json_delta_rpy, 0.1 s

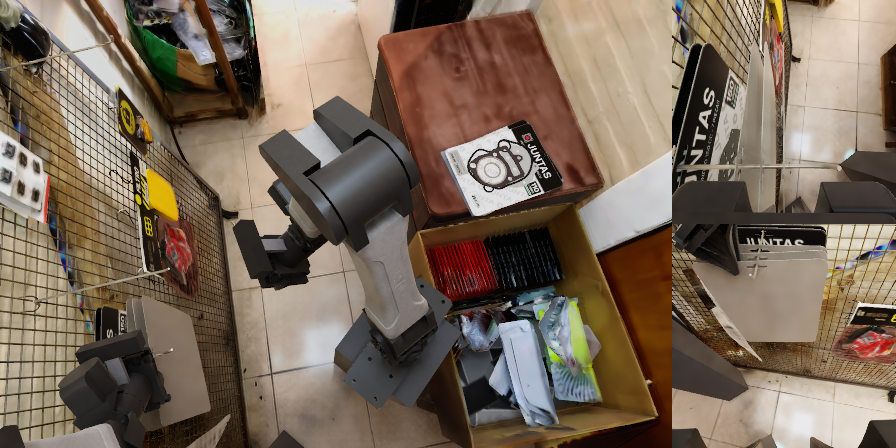R 241 -186 70, 29 65 -70, 87 -48 -8, 40. L 297 93 29, 43 -31 -85, -59 -81 0, 14. Camera 53 -116 889, 19 -26 -95, -79 -61 1

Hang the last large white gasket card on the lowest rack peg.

{"right": {"grip": 0.54}, "left": {"grip": 0.19}}
